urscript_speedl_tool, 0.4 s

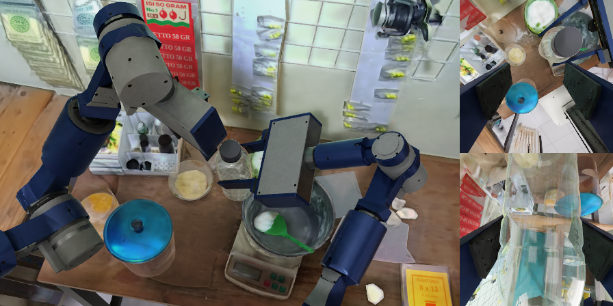R 3 726 401, -75 61 24, -22 10 -97, 64. L -58 615 390, 18 97 16, 75 -4 -66, 58. Camera 1013, 0 86 51, 100 0 0

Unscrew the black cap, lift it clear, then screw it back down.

speedl(in_tool([0.130, -0.137, -0.154, 0.58, -0.02, 0.55]), a=5) # right
rq_move(186) # right
speedl(in_tool([-0.067, -0.159, 0.046, -0.04, 0.43, -0.74]), a=5) # left
rq_move(84) # left
